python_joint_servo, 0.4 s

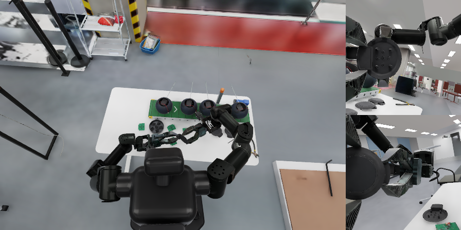R joints -67 -45 79 -70 -88 87 69, 314 -106 219, -44 89 -14, -14 -22 -97, 89. L joints -18 32 -40 -85 -53 -55 14, 347 -79 208, 13 -98 16, -20 -18 -96, 43. Camera -147 -27 1395, 48 -2 -88, -2 -100 1
right.servo_j([-1.166, -0.778, 1.379, -1.218, -1.529, 1.516, 1.203])
right.gripper.move(0.089)
left.servo_j([-0.321, 0.552, -0.699, -1.482, -0.927, -0.956, 0.241])
left.gripper.move(0.043)

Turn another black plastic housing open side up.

right.servo_j([-1.174, -0.778, 1.391, -1.214, -1.496, 1.514, 1.243])
right.gripper.move(0.096)
left.servo_j([-0.322, 0.552, -0.699, -1.482, -0.926, -0.956, 0.242])
left.gripper.move(0.035)
